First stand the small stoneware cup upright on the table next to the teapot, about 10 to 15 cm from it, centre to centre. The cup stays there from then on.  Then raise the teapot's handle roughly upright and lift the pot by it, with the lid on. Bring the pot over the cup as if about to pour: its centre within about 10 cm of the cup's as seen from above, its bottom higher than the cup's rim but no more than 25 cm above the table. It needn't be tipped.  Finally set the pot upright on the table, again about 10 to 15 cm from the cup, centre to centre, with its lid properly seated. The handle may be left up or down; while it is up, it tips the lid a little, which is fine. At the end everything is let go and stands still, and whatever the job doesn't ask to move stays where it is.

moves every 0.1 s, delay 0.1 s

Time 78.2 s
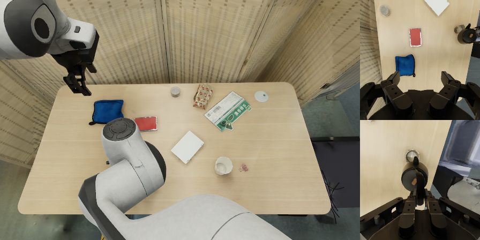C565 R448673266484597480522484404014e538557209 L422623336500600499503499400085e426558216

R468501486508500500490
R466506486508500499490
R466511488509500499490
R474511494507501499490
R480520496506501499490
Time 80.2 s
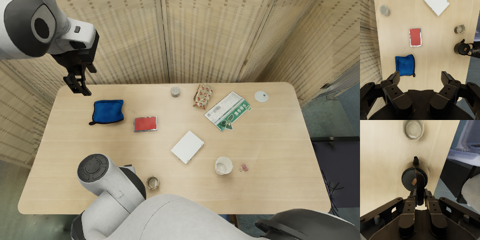C565 R430690258482598492522496403014e526562219 L422623336500600499503499400085e426558216

R503504500
R503504501
R503503501
R504503501
R504503502
R504502503
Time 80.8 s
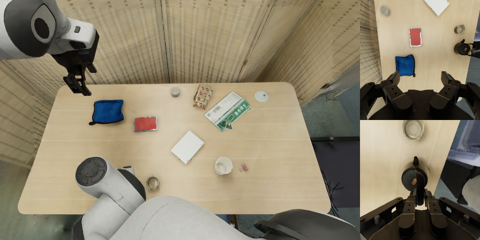C565 R430690258483598493522497403014e526562219 L422623336500600499503499400085e426558216

R504502503
R504501504
R504501504
R503501504
R503501504
R503501504
R503501504
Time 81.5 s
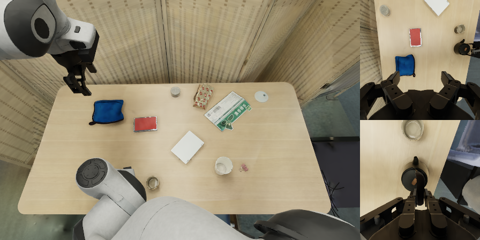C565 R430690257482598494522498403014e526562218 L422623336500600499503499400085e426558216

R503500504
R503500503
R502500502
hold
hold
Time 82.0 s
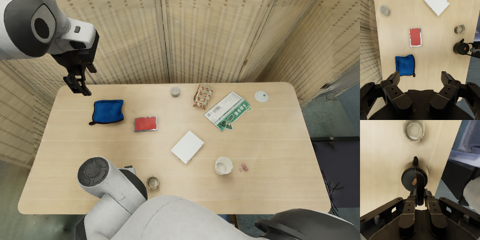C565 R430691259482598494522498402014e526562219 L422623336500600499503499400085e426558216

hold
hold
R500500499499500500537
R500500499499500500537
R500500499499500500536
R499500498499500500526
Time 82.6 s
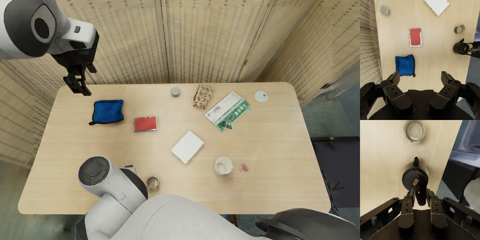C565 R431691259482598494521498402030e526562219 L422623336500600499503499400085e426558216

R498500496499499500517
R498500495499499500508
R498500495
R498500495
R498500495
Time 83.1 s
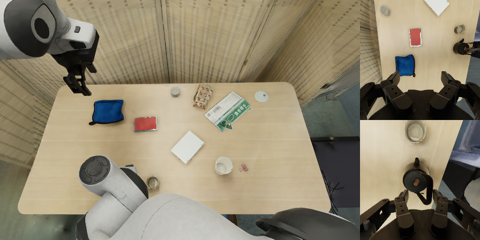C565 R431691259482598494521498402051e526562219 L422623336500600499503499400085e426558216

R499499496
R499499498
hold
hold
R500491500
